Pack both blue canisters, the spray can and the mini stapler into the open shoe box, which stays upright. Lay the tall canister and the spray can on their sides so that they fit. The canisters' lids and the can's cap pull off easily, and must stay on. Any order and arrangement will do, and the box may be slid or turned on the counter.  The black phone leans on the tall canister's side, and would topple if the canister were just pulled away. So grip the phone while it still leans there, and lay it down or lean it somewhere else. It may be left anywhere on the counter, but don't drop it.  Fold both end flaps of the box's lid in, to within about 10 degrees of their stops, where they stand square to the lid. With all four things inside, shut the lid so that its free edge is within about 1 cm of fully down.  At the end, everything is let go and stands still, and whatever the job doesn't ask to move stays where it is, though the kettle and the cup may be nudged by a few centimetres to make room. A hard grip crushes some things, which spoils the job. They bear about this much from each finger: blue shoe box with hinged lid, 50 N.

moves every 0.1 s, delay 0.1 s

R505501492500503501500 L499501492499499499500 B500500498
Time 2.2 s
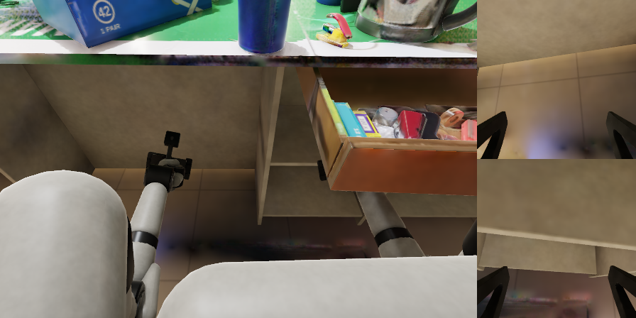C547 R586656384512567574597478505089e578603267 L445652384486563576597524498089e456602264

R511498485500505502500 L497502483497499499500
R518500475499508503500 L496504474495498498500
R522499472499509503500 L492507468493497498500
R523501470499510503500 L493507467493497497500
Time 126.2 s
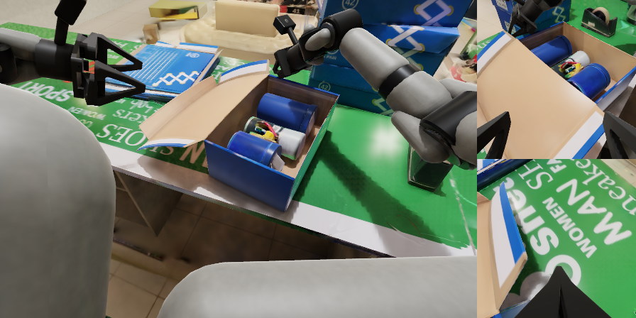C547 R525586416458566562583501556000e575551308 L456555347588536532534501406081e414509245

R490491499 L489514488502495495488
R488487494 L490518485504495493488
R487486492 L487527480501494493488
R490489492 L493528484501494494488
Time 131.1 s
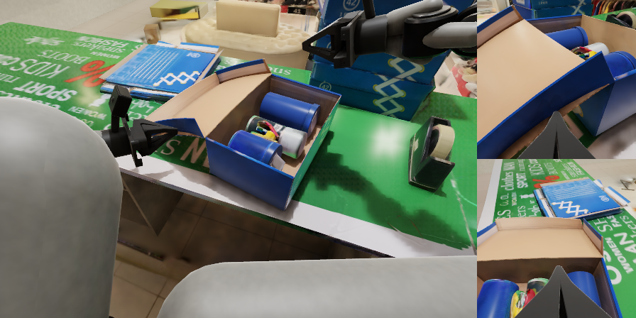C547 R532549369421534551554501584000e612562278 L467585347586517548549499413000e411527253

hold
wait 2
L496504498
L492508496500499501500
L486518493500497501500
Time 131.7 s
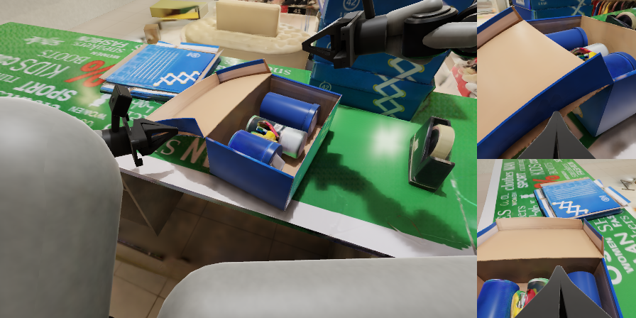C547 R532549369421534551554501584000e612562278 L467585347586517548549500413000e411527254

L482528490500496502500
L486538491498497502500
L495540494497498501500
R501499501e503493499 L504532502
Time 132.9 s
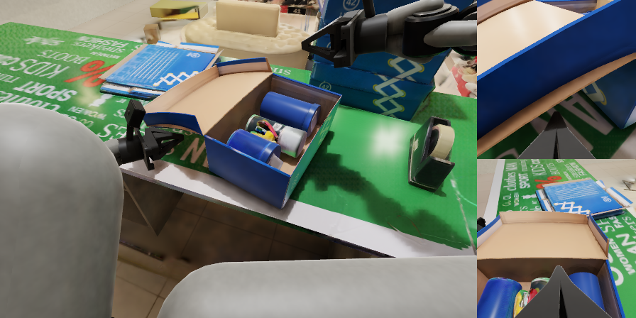C547 R531548369420534550553501585000e613560278 L466596356585516550551500414000e412539261

Re503493498 L479483510
R501500501e504492498 L482474508499500502500
R502499501 L485468505499501502500
L489475503
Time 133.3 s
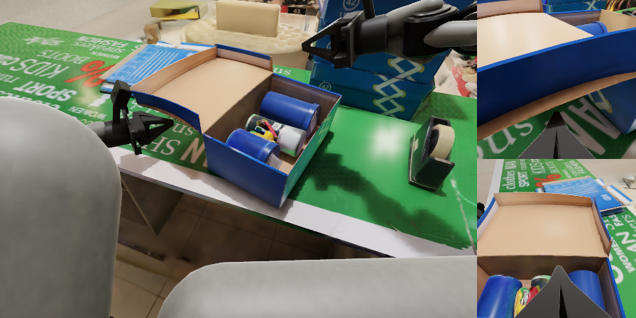C547 R532549369421535550554501584000e614558278 L461588360585517549550500413000e412534260

L495474501500501502500
R500499500 L500473497498502502500
L501472496499502503500
R500499500 L504472495499502503500
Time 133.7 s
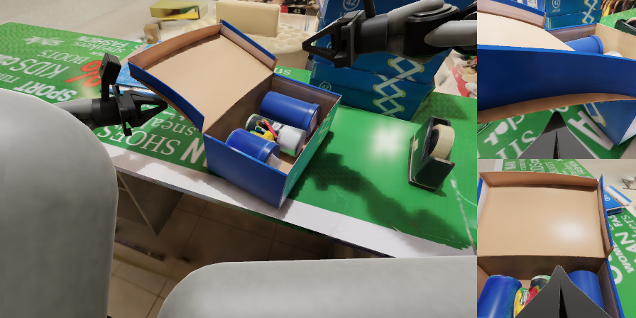C547 R532549369421535550554501584000e614558277 L461574360587519546547501412000e412526257

R500499501500501500500 L507472493498502503500
Re503493498 L507474494498503503500
Re503492498 L510476491498503503500
R502499501 L513478488497503504500
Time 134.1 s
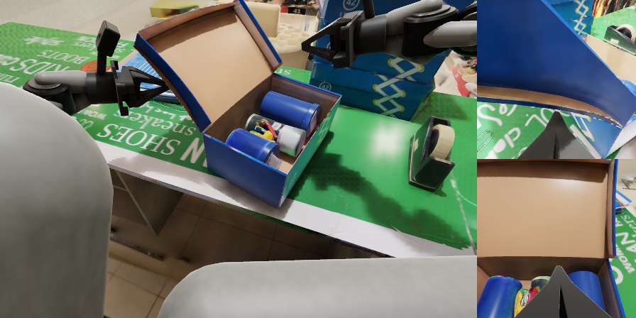C547 R531549369421535550554501584000e614557277 L465564358588523543544501410000e413520255

R502499501 L513478489499503504500
L514482489499502504500
L518485486497502504500
L517487487498502504500
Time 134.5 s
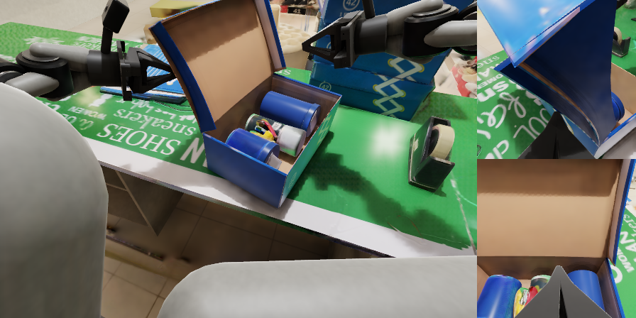C547 R532549369421535550554501584000e615556277 L473555354589527537538501408000e414514251

L516491487498502505500
R500499500 L519495484497502506500
R500500501 L513497488498501504500
Re503493498 L511500491499500503500
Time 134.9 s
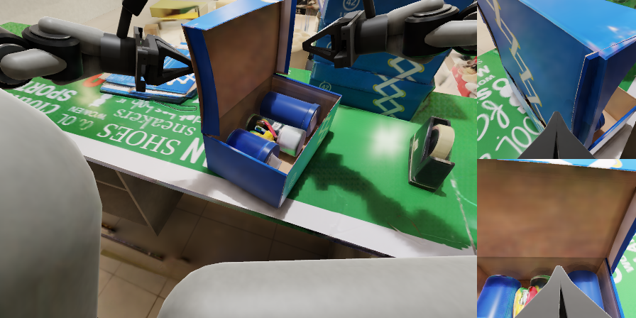C547 R532549369421535550554501584000e615556277 L483549348589533531533501406000e415511249

Re503492498 L511505490498500505500
L516505486498502505500
R500499500 L513503489498501504500
R500499500 L510507491498500504500
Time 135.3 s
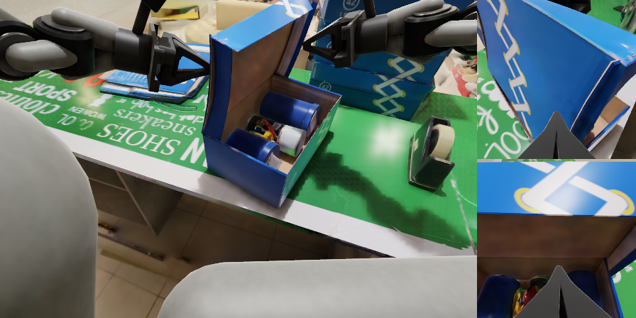C547 R532549369421535551554501584000e615554277 L490549343588537529531501405000e415509247

R500500500500501500500 L509507492498500504500
R505504498 L502504494499500503500
R508509494 L494500495
R513517491 L481492492499499501540
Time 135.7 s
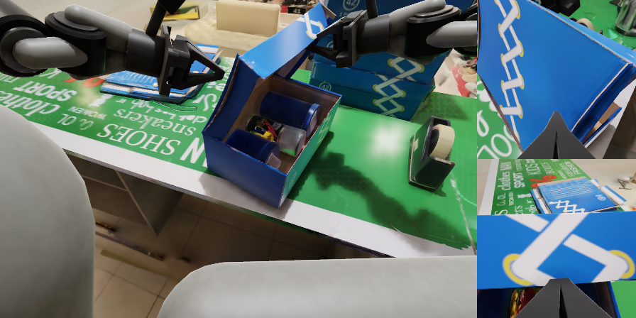C547 R534549370422535553556501583000e616554275 L494549340587541527529501404000e416508246

R514521487e511498477 L472485488498499501540
R515527486e511499474 L468480487500498501540
R515531485 L469481487500498501540
R515534485 L469482487499499500540
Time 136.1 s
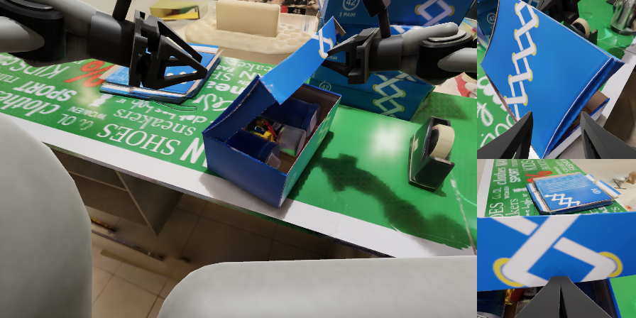C547 R542558366423534554558499582000e620556265 L484541334587542527529501404057e418503236

R514536484498498501500 L470482487499499500532
R512538485 L474487492500498500516
R511539486 L480491495500498500506
R510535488 L487497497
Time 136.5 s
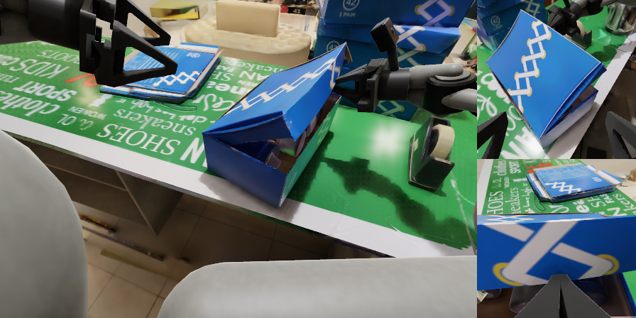C547 R548569362422533554557501582000e621562257 L477535330587542526528501404088e421499229

R509529491 L492501499
R505517494 L494502500
R506509494 L495502501
R510505493e499504489 L495502501
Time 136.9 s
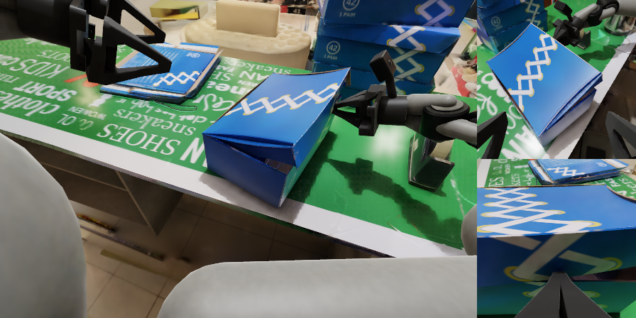C547 R551579359422535552556502583000e621567251 L476534329587542526528501404088e421499227

R512504492e499505487 L495502501
R511507491 L496502500
R508504491 L497501500
R507502493
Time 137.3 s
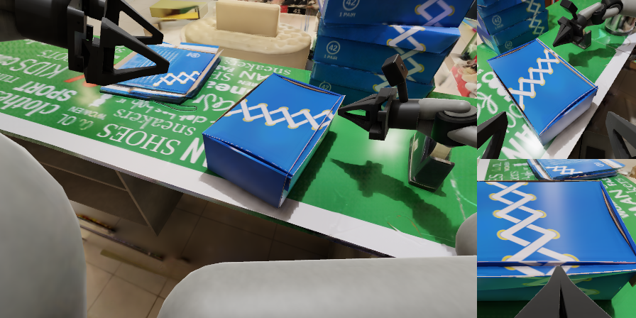C547 R556580357422534553556499583000e620569247 L475535329587542527529501404088e421499227

R506503493
R504502495
R504503496e501497495
R505502495e501497495
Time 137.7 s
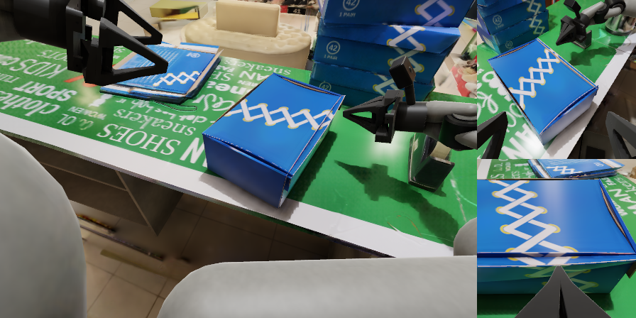C547 R558580355422534553556500583000e620570244 L475535329587542527529501404088e421499227

R506502494
R502502495
R500501498
R499501498
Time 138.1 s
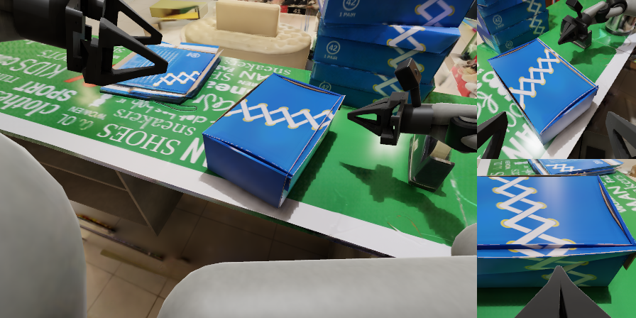C547 R560580354422534553556500583000e620570243 L475535329587542527529501404088e421499227

hold
hold
hold
hold
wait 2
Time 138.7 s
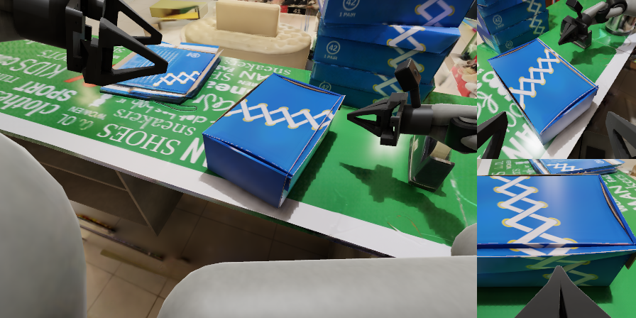C547 R560581354422534552556501583000e620570242 L475535329587542527529501404088e421499227

hold
R502495499500500500540
R503492498500500500540
R506485496499500500540
R508481493499500500540
R510477493500500500540
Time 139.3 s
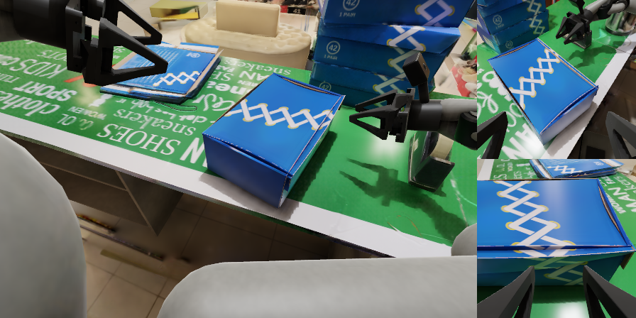C547 R562576353422534552556501583050e619571242 L475535329587542527529501404088e421499227

R510479493500501500531
R509479493500501500515
R510478493500500500505e502493497
R509478493e503490498
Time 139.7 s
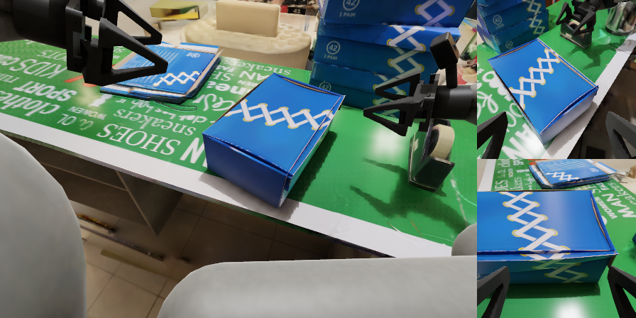C547 R566567350422534553556500583088e618571240 L475535329587542527529501404088e421499227

R510480494
R506487495
R505489497
R503494499
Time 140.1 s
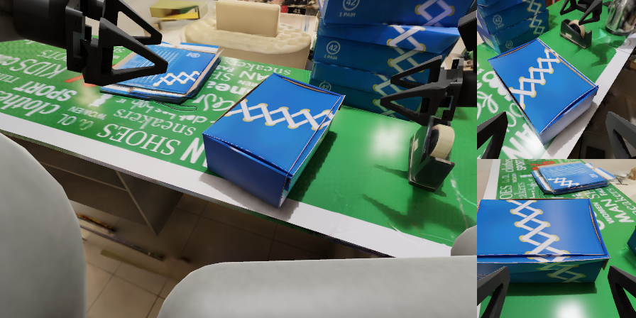C547 R569560347422534552556501583088e619570239 L475535329587542527529501404088e421499227

R501496500
hold
hold
hold
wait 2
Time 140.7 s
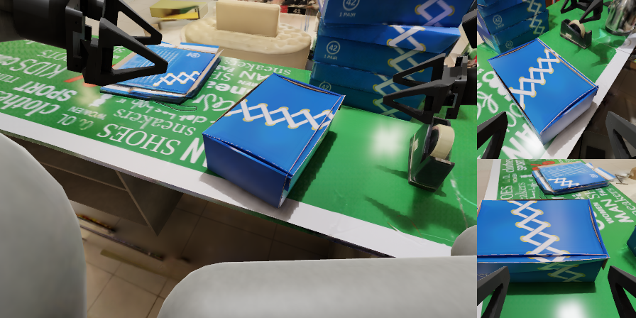C547 R570559347422534552556501583088e619569239 L475535329587542527529501404088e421499227

hold
hold
hold
hold
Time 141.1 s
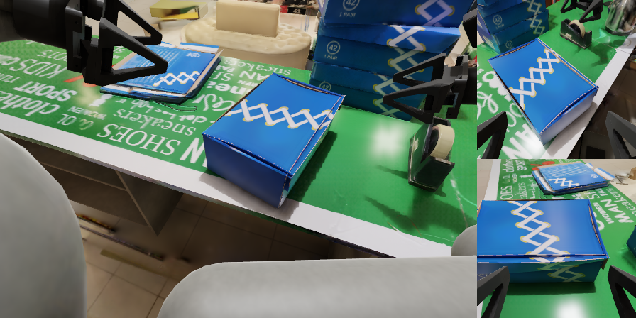C547 R570559347422534552556501583088e619569239 L475535329587542527529501404088e421499227

hold
hold
hold
hold
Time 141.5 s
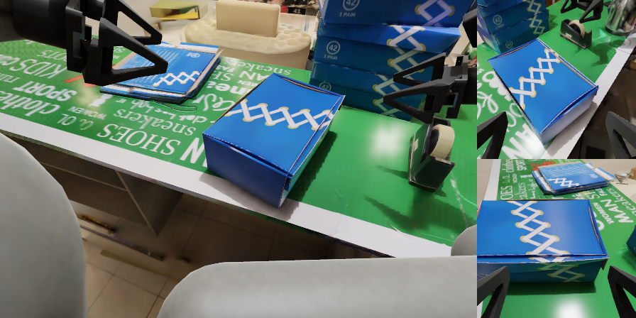C547 R570559347422534552556501583088e619569239 L475535329587542527529501404088e421499227

done
